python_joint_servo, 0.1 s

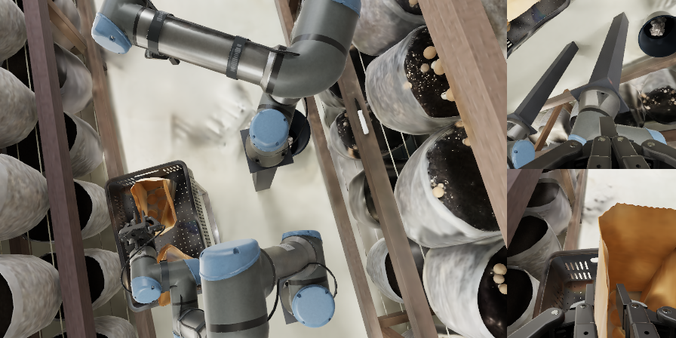R joints 84 -117 -128 -7 44 74, -474 115 999, -14 74 -65, 99 8 -13, 21. L joints 59 -81 -95 -120 103 -5, -221 476 1288, 26 -41 -88, 53 82 -22, 0. Camera -117 -30 2192, 4 18 -98, 97 -23 0
right.servo_j([1.464, -2.035, -2.238, -0.114, 0.761, 1.291])
right.gripper.move(0.021)
left.servo_j([1.033, -1.419, -1.657, -2.095, 1.797, -0.082])
left.gripper.move(0.000)

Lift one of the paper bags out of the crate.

right.gripper.move(0.008)
